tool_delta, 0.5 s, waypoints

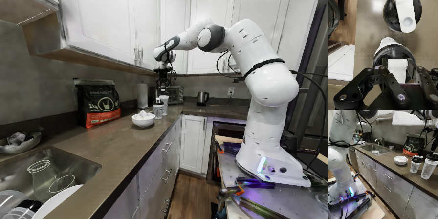R -8 39 961, 1 100 -2, -98 1 22, 41. Camera 284, 0 23 97, 100 -1 0

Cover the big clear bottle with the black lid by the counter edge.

R500499519498498497460
